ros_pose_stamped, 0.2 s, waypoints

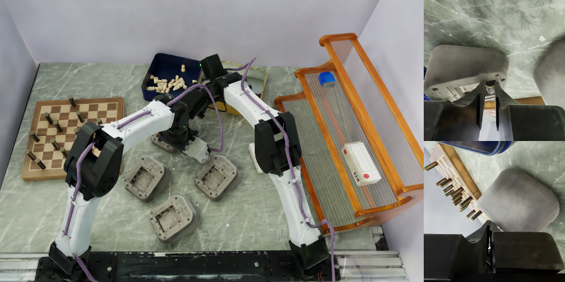R 458 54 80, 11 72 -69, -38 -61 -69, 0. L 381 70 51, 16 -2 -99, -83 54 -15, 14. Camera -171 -6 968, 51 -5 -86, -2 -100 5
right_pose: {position: {x: 0.4578, y: 0.0545, z: 0.0800}, orientation: {x: -0.897, y: 0.199, z: 0.027, w: 0.393}}
right_gripper: {position: 0.0000}
left_pose: {position: {x: 0.3807, y: 0.0703, z: 0.0511}, orientation: {x: -0.479, y: 0.874, z: -0.049, w: 0.065}}
left_gripper: {position: 0.0137}

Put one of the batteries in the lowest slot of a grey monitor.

right_pose: {position: {x: 0.4525, y: 0.0394, z: 0.0548}, orientation: {x: -0.903, y: 0.205, z: 0.029, w: 0.377}}
left_pose: {position: {x: 0.3815, y: 0.0723, z: 0.0532}, orientation: {x: -0.480, y: 0.874, z: -0.052, w: 0.066}}
left_gripper: {position: 0.0263}
